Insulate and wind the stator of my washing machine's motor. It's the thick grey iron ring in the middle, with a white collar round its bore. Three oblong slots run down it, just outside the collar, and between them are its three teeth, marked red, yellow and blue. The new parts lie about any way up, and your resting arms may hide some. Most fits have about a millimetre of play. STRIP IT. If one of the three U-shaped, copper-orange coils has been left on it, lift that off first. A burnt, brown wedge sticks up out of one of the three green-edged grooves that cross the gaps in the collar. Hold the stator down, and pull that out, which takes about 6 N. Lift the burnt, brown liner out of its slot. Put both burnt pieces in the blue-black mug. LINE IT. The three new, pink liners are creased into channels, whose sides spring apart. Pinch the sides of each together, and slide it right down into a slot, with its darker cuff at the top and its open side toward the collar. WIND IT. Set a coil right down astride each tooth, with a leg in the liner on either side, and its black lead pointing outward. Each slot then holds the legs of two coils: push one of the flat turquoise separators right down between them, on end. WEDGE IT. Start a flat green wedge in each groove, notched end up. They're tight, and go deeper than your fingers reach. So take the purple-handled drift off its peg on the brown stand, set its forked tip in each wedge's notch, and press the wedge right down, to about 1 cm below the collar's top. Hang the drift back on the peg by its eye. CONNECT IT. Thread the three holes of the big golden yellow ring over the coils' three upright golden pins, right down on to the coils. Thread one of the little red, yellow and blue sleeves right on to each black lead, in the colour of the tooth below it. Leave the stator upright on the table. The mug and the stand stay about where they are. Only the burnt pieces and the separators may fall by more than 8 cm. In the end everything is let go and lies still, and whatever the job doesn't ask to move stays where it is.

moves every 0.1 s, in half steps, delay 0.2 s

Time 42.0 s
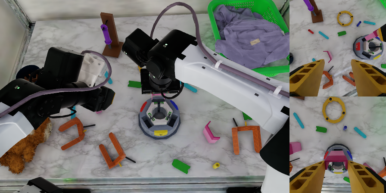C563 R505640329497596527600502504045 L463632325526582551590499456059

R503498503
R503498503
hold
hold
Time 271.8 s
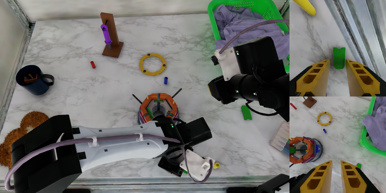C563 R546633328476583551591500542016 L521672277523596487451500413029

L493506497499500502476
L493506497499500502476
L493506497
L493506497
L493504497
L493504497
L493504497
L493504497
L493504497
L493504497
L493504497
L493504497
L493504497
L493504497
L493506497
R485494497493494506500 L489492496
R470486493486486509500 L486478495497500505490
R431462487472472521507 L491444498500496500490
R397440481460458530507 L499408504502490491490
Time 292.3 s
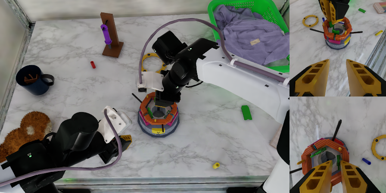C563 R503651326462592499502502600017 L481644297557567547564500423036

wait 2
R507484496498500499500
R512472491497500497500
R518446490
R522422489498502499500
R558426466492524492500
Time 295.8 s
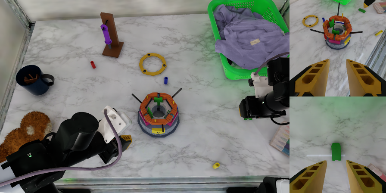C563 R583666319499598519600501504042 L481644297557567547564500423036

R501504494
R501502494
R501500496
R501500496
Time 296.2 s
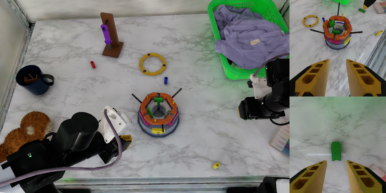C563 R583667318499598517600501504042 L481644297557567547564500423036

hold
R498510500500498500500
R495518505504498499500
R496528501502498500500
R497530505
R498522509504498501500
R497514513
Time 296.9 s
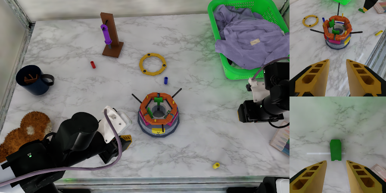C563 R583671316499599514600501504042 L481644297557567547564500423036

R497506515506498501500
R497504515506498501500
R497504515506498501500
R497504515506498501500
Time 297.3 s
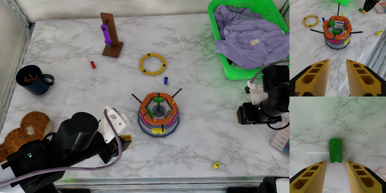C563 R583673315499599514600501504042 L481644297557567547564500423036

R497504515506498501500
R497504515506498501500
R497504515506498501500
R497504515506498501500
R497502515506498501500
R497504515506498501500
R497504515506498501500
R497504515506498501500
R497504515506498501500
R497504515506498501460
R497504515506498501460
R498504511504498501476
R498504509504498501476
R498504509504498501476
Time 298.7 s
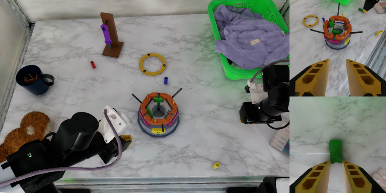C563 R583673316499599515600501504025 L481644297557567547564500423036

R498504509
R498504509
R498504509
R498504509
R498504509
R498504509
R498504509
R498504509
R498504509
R498504509
R498504509
R498504509
R498504509
R497490497498498500490
R499476486494500501490
R490456467490476500490
R485438452490454500490
R469428427490416500490
R458426417494384501490
R447432414499370504490
R446444410499366504490
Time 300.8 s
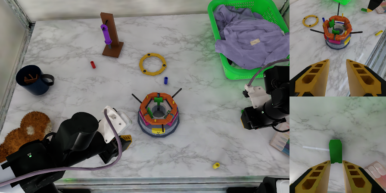C563 R581666309498599511595499532025 L481644297557567547564500423036

R446462428497378505490
R446476445493388506490
R444496507495408505490
R443504563500422508490
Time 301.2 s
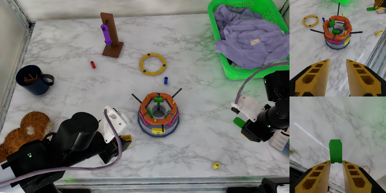C563 R575660303493599511565496576025 L481644297557567547564500423036

R441510610504438509490
R441504643513450511490
R451514616515464511490
R464528574512476509490
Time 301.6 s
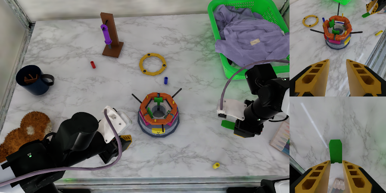C563 R567666313491600500531503595025 L481644297557567547564500423036

R477528526506484509490
R483522506502488508490
R485512495500492508490
R484502493498492509490
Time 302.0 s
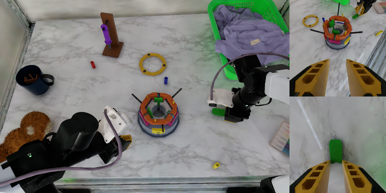C563 R565672322490599503524499597025 L481644297557567547564500423036

R488502491496494507490
R487502489495494505490
R489502488495494505515
R489502488495494505515
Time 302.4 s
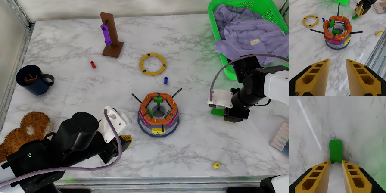C563 R564672322489599504523499597025 L481644297557567547564500423036

R489502490495494505513
R491500486495496505500
R491500486495498505500
R491500486493498506500
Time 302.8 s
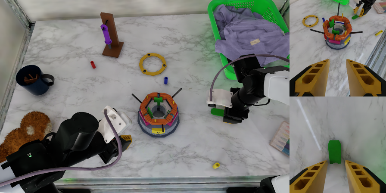C563 R564673323488599505521498598039 L481644297557567547564500423036

R492500485493500504500
R493500487495500503500
R495500487495500503500
R495500487
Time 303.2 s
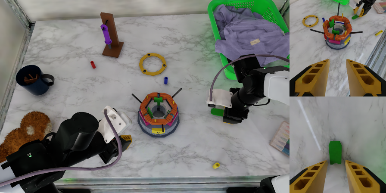C563 R564673323487599505521498598039 L481644297557567547564500423036

R497500488
R502500491
R505500495
R505500497
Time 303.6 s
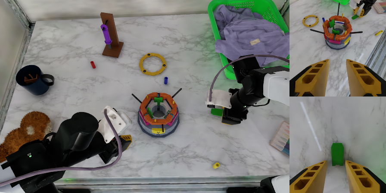C563 R562673321485599503520500598039 L481644297557567547564500423036

R505500497
R506500499
R506500499
R506500499
R504500501
R504500501
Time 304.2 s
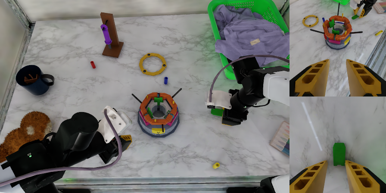C563 R562673321485599502520501598039 L481644297557567547564500423036

R504500501
R504500501
R504500501
R504500501
R506484492497500497500
R507468486493500497500
R505444486494506499500
R499418496499512502500
R476410512500554508500
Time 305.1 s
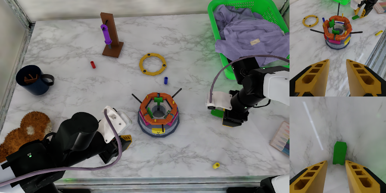C563 R563672317486599495520507598039 L481644297557567547564500423036

R457414516498596511500
R440430506488622511500
R426438499483632514500
R418438503481638515500
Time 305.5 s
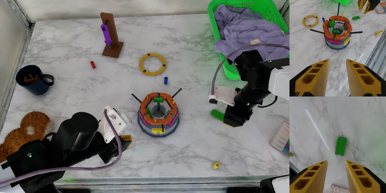C563 R562664315486599494545511589039 L481644297557567547564500423036

R417436507483642514500
R418434509481642515500
R418436511481642515500
R434444517481644515500
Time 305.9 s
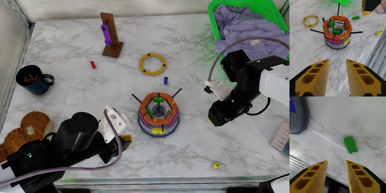C563 R551660310482598490591520535039 L481644297557567547564500423036

R448452522480642513500
R473466535481642515500
R488476546485640514500
R511492557487640515500
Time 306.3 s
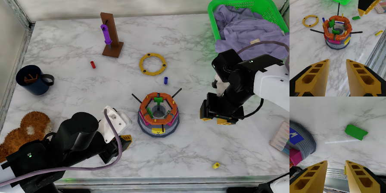C563 R546658308478597489593518467039 L481644297557567547564500423036

R531506565489642515500
R544518566490638517500
R545518570491634516500
R545518568493622516500
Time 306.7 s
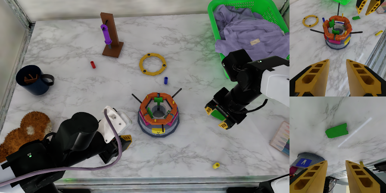C563 R552662311473596493549507413039 L481644297557567547564500423036

R546520563495612514500
R533516554499584513500
R521514546500562510500
R506504542506536509500
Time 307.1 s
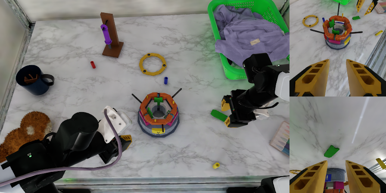C563 R561666315470595501494499400039 L481644297557567547564500423036

R497498540510520508500
R494494534512510507500
R493492532512506506500
R495494530512504506500
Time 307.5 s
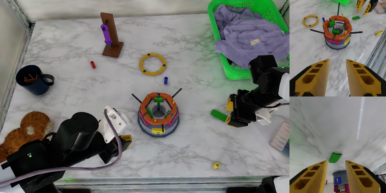C563 R562668316469595502480496402039 L481644297557567547564500423036

R495494530512504506500
R496494528510502506500
R497494521507502504500
R497494515
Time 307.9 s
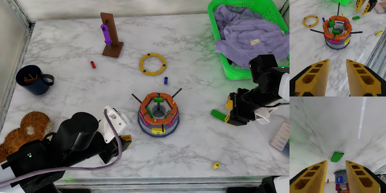C563 R561668318468595505479498402039 L481644297557567547564500423036

R498492511
R500494508
R499494506
R501494506
